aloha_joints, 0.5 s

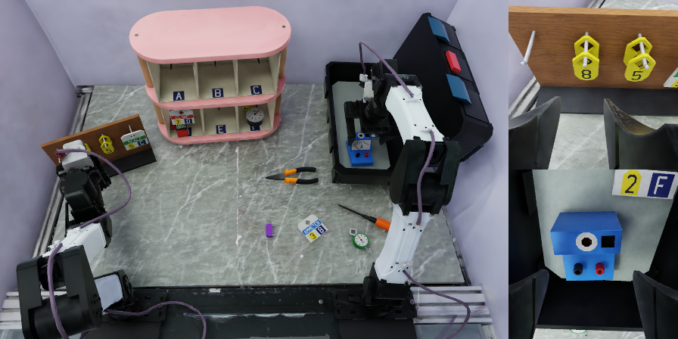R joints -3 117 103 -61 0 -4, 428 -328 118, 29 -1 -96, 2 -100 2, 81. L joints 17 67 15 38 -7 -1, 329 425 132, 90 40 -19, 41 -91 0, 39. Camera -185 13 961, 52 -3 -85, -2 -100 2
[0.289, 1.169, 0.261, 0.671, -0.129, -0.019, 0.45, -0.058, 2.037, 1.792, -1.065, 0.003, -0.073, 0.94]

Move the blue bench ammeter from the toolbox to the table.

[0.289, 1.169, 0.261, 0.671, -0.129, -0.019, 0.46, -0.062, 2.030, 1.792, -1.028, -0.026, -0.094, 0.94]
